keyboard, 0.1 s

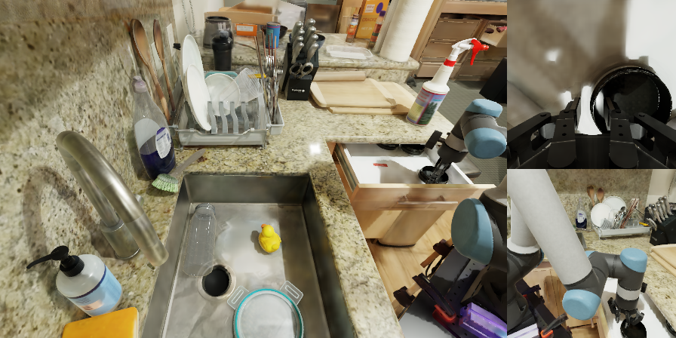R 681 611 639, 1 100 0, 68 -1 73, 28. Camera 678, 3 68 74, 100 -4 0

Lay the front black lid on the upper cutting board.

> x3
